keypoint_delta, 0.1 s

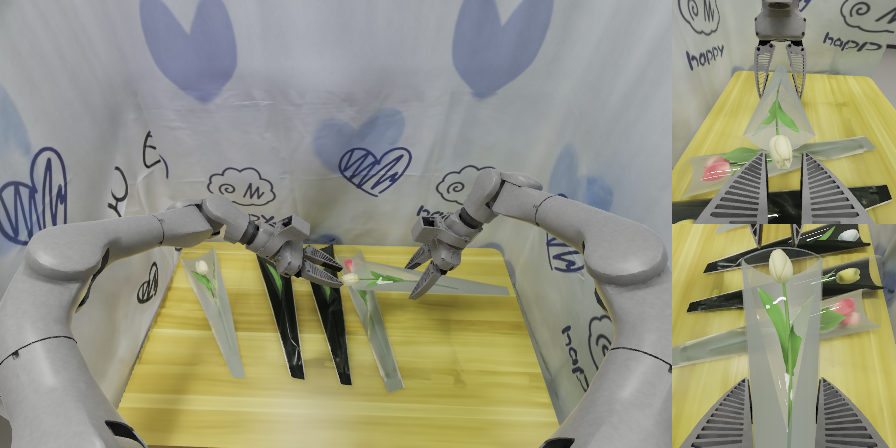R 191 827 632, -41 91 -1, -1 1 100, 80. L -3 785 620, 78 62 1, 2 -1 -100, 41. Camera 937, 0 70 72, 100 1 0

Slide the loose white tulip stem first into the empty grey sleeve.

R500500500500500506500500495 L488506502507491494508490503
